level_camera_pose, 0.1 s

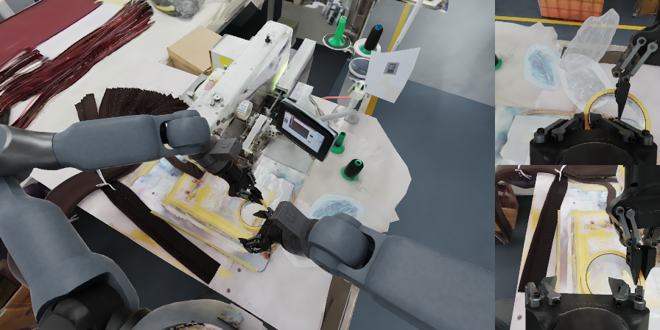R -1 663 189, -53 79 32, 53 1 85, 75. L 39 668 264, 57 78 -24, -38 -1 -93, 9. Camera 862, 0 87 50, 100 0 0
R500666297447579532553501585075 L510667316557578476462499407009

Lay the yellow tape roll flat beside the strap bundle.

R504662296448579533553500585088 L510667316557578476463499407000
